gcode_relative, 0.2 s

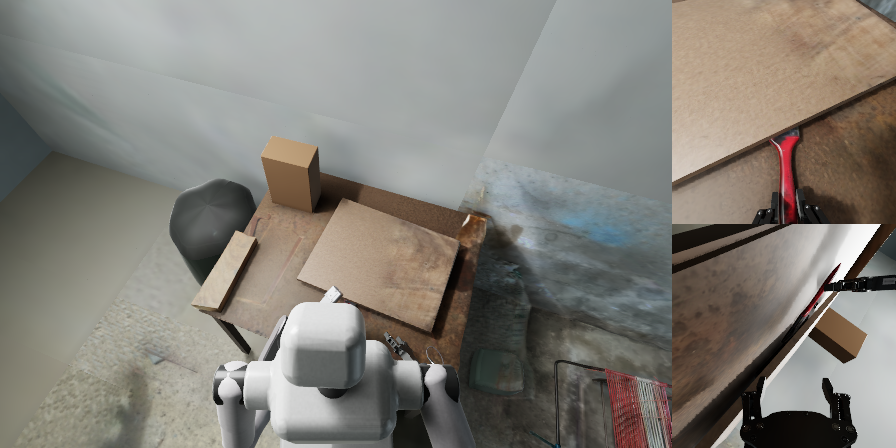R 219 -201 79, 82 46 -34, -2 62 79, 70. L 311 11 23, 40 -44 -80, -74 -67 0, 23. Camera -148 -9 1403, 53 1 -85, 0 -100 0

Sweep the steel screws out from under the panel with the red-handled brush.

T2 G91 G1 X12.9 Y-6.4 Z-0.6 A-0.4 B0.0 C1.7 S0.0
